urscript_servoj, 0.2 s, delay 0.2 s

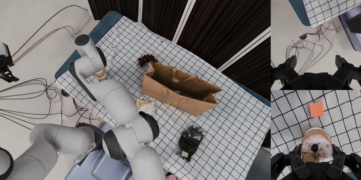R joints 49 56 17 -59 -15 113 140, 399 416 107, -1 0 -100, -87 49 1, 63. L joints 25 -30 46 -137 23 113 41, 106 672 304, 0 0 -100, -49 -87 0, 85. Camera 187 -16 1079, 23 15 -96, 56 -83 0
servoj([0.8575, 0.9845, 0.3047, -1.0353, -0.2688, 1.9798, 2.4350]) # right
rq_move(67) # right
servoj([0.4278, -0.5253, 0.8079, -2.3851, 0.4030, 1.9730, 0.7187]) # left
rq_move(0) # left

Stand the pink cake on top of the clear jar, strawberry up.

servoj([0.8641, 1.0153, 0.2965, -1.0186, -0.2741, 1.9997, 2.4337]) # right
rq_move(186) # right
